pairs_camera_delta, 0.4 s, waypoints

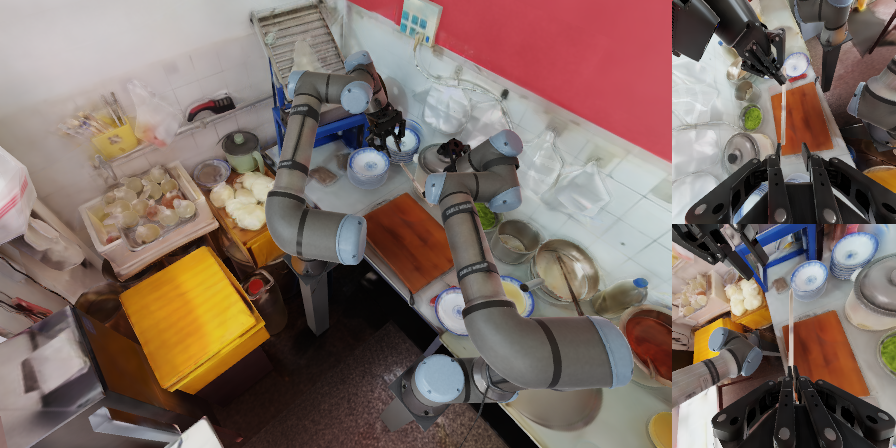R 291 -97 1094, -42 32 85, 87 -11 47, 5. L 189 -239 1122, 42 67 62, -87 50 6, 35. Camera 1207, 0 -57 -82

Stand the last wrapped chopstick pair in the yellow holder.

R: position x=-11 y=-7 z=+5 rotation rx=-0.3 ry=-1.2 rz=-0.2 grip=-5 | L: position x=+12 y=+8 z=+2 rotation rx=-1.5 ry=+1.3 rz=-0.3 grip=+1
